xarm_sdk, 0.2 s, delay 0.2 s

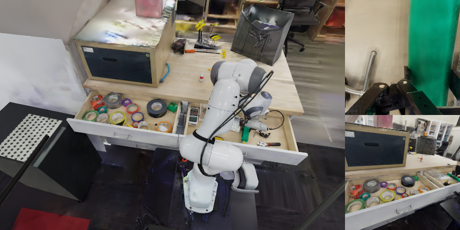R 430 -298 -122, -1 4 -100, 18 98 4, 41. Camera -397 102 973, 63 9 -77, 14 -99 0
arm.set_servo_cartesian([430.2, -298.5, -122.2, 177.9, -0.7, 169.7])
arm.set_gripper_position(407)

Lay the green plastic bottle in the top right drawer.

arm.set_servo_cartesian([437.6, -313.2, -126.0, 177.8, 0.3, 168.1])
arm.set_gripper_position(599)
